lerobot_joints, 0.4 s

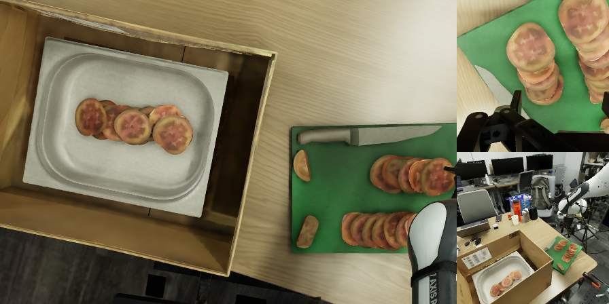R joints -42 28 15 -115 1 133 -105, 510 -237 135, -8 20 -98, -96 23 13, 82. Camera 670 83 1256, -13 4 -99, 15 -99 -6
{"j1.pos": -42.3, "j2.pos": 28.0, "j3.pos": 15.1, "j4.pos": -114.7, "j5.pos": 0.7, "j6.pos": 132.9, "j7.pos": -105.5, "grip.pos": 98}

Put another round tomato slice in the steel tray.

{"j1.pos": -43.6, "j2.pos": 41.0, "j3.pos": 14.6, "j4.pos": -105.3, "j5.pos": 2.4, "j6.pos": 135.2, "j7.pos": -109.7, "grip.pos": 99}
